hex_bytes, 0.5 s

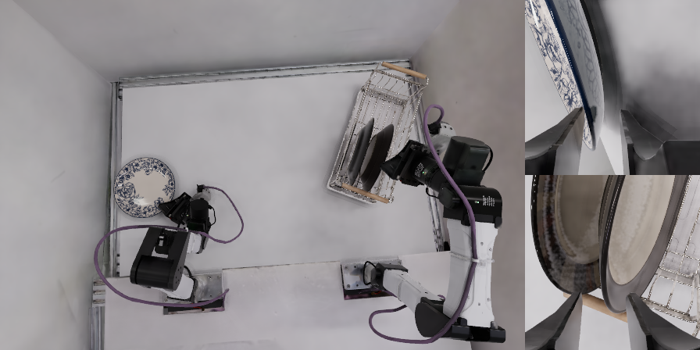R 341 737 154, -23 79 57, 93 36 -12, 31. L -347 1012 62, -70 47 53, 34 88 -32, 24. Camera 1031, 0 98 17, 100 0 0

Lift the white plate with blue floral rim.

8028007FC7FE7F8800A347FD7FE7FC7F67F8803BA0
